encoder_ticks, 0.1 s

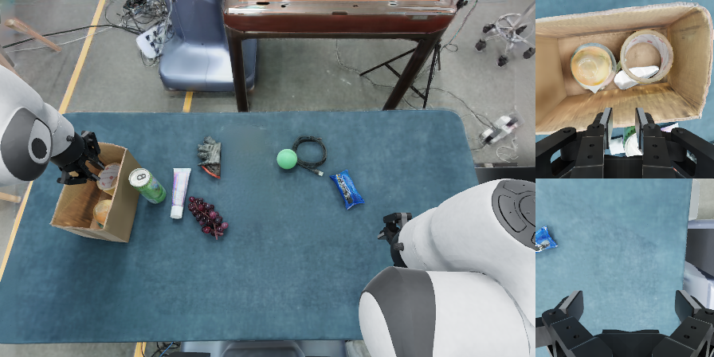R joints 0 -41 0 -154 0 114 44, 329 -252 308, 1 0 -100, -100 -2 -1, 85. L joints 36 7 -21 -123 3 129 -113, 538 393 216, 0 0 -100, 99 -17 1, 22. Camera 255 -29 870, 39 0 -92, 3 -100 1
2053,1580,2048,293,2044,3340,2548,85,2453,2128,1808,651,2085,3520,766,22

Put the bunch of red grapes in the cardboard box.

2053,1580,2048,293,2044,3340,2548,85,2420,2068,1779,608,2060,3505,827,47
